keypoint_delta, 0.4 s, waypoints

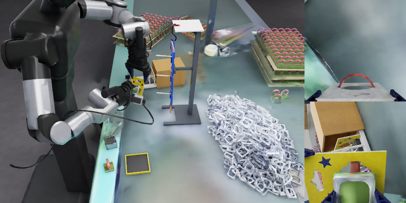R -101 824 1105, 45 39 80, -23 92 -32, 40. L -76 788 1153, 3 100 9, 86 2 -51, 73. Camera 962, -1 63 78, 100 1 0

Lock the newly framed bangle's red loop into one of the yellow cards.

R505506511498511496504488504 L500500500491500505509500494
